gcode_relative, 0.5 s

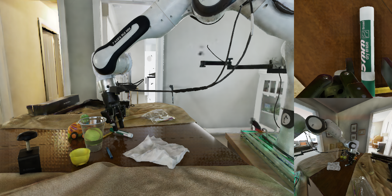R 641 -118 33, -27 10 -96, 37 93 0, 40. Camera 405 545 282, 16 -97 -17, -99 -16 0

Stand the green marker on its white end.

G91 G1 X-1.0 Y0.2 Z-1.9 A0.0 B0.0 C0.0 S39.9
